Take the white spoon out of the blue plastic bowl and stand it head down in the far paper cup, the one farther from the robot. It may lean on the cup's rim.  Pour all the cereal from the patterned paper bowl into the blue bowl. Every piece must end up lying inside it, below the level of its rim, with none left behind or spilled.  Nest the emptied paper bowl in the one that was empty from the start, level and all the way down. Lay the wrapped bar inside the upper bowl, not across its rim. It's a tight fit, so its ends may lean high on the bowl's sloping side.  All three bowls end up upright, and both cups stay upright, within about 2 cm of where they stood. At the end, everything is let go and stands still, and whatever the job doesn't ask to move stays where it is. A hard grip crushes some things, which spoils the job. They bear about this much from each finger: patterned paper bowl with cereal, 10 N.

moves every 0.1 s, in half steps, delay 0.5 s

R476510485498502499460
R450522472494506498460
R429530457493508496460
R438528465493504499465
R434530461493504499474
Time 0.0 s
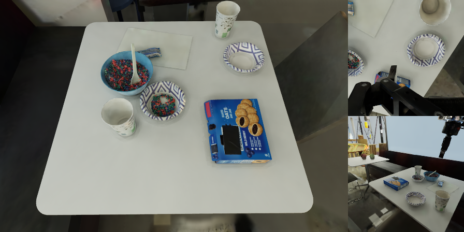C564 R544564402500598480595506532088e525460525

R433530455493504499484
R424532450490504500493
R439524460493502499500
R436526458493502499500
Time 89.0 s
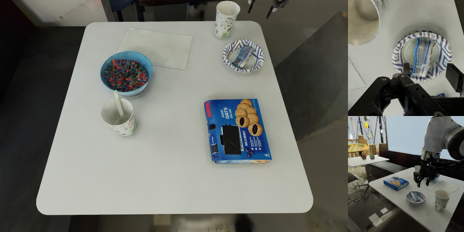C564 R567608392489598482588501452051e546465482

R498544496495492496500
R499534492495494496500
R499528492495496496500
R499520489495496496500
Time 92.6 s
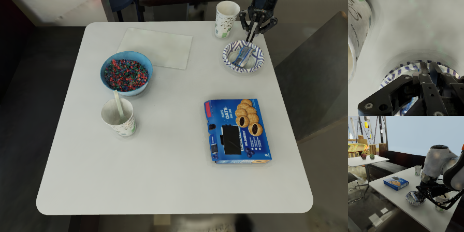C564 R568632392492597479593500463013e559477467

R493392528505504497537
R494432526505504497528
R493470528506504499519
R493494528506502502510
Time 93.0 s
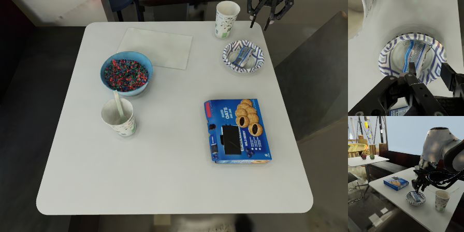C564 R569610388492597477593500464051e550468479

R492502525505502504500
R492502522
R493498518
R495494512
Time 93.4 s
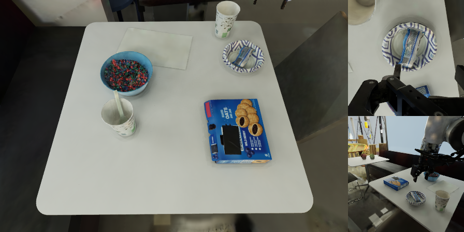C564 R569596388495597478593497464086e539462486

R498492509
R499494504
R500496503
hold
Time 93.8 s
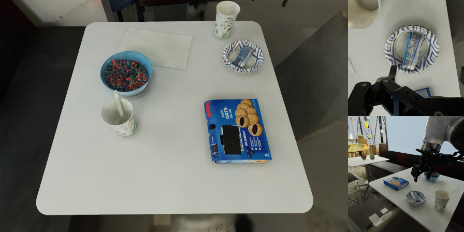C564 R569597390493598479593499464087e538462487

hold
hold
R500502497
R501502496
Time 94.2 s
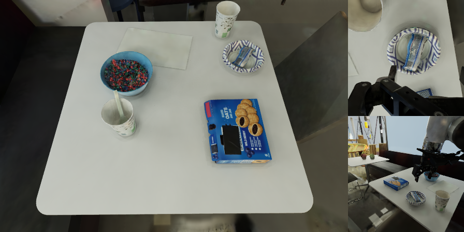C564 R568597391493598480593499463087e536461488

R501502496
R501502496
R501502496
R501502496
R501502496
R501502496
R501502496
R501502496
R501502496
R501502496
R501500496
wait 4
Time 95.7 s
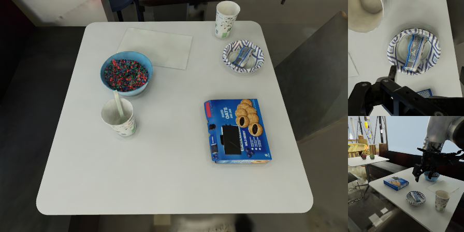C564 R568597392493598480593499463087e536461488

hold
hold
hold
hold
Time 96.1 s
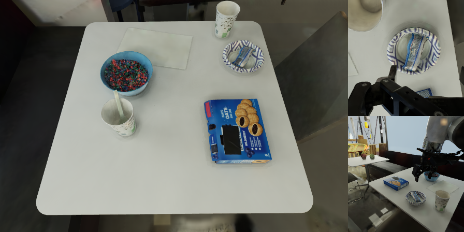C564 R568597391492598480593500463087e536461488

hold
hold
hold
hold
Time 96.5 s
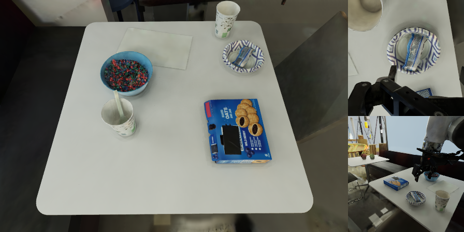C564 R568597391492598480593500463087e536461488

hold
hold
hold
hold
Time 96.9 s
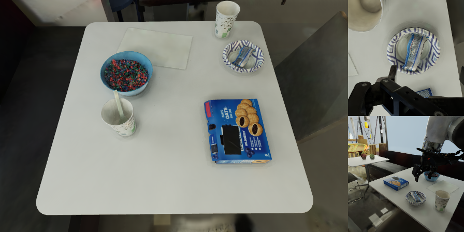C564 R569597391493598480593499463087e536461488

done
